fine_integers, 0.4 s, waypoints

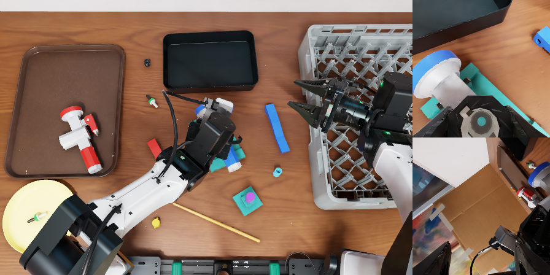R 369 -151 226, 46 87 -19, -58 13 -81, 48. L 339 18 110, 69 -24 -69, -34 -94 -1, 37. Camera 29 38 898, 34 1 -94, 1 -100 0
36941,-15138,22615,-15081,9211,860,4773,33909,1774,11045,27341,-4828,11815,3656

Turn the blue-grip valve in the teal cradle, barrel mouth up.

36945,-15107,22573,-15079,9202,914,4793,33923,1738,9915,27379,-4706,11640,0
